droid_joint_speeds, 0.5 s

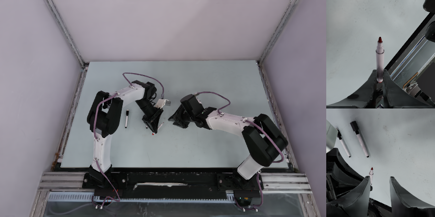R joints 41 94 52 -8 -3 72, 279 -11 96, 46 46 -76, -34 -69 -63, 31. L joints -27 120 84 -65 38 16, 238 77 71, -40 -49 -77, -48 -61 64, 8. Camera -178 5 974, 51 3 -86, 1 -100 -3

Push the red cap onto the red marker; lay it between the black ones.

[-0.53, 0.79, 1.14, -1.17, 0.06, -1.09, 0.64, 0.00, 0.00, 0.00, 0.00, 0.00, 0.00, 1.00]
